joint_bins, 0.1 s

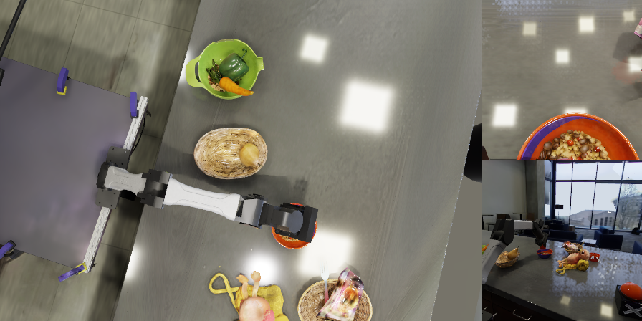R joints -1 134 128 -38 0 0, 599 -5 91, 72 0 -70, 0 -100 0, 38. Camera 428 7 1439, -2 9 -100, 98 22 0

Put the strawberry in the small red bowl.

128 129 128 129 128 128 82
